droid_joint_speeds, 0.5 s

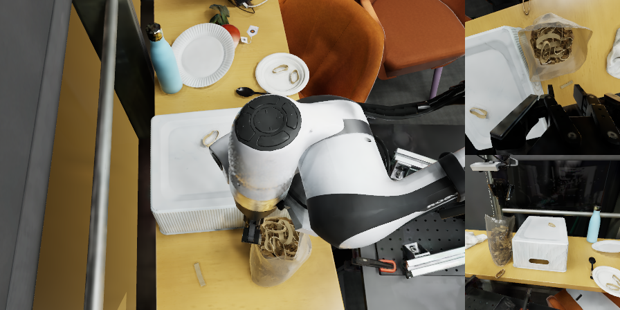R joints 4 16 8 -103 -2 119 19, 619 125 301, 0 1 -100, 10 99 1, 37. Camera 640 332 985, 4 -44 -90, -100 -6 -1

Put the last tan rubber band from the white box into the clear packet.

[0.00, 0.00, 0.00, 0.01, 0.00, 0.00, 0.00, 0.60]
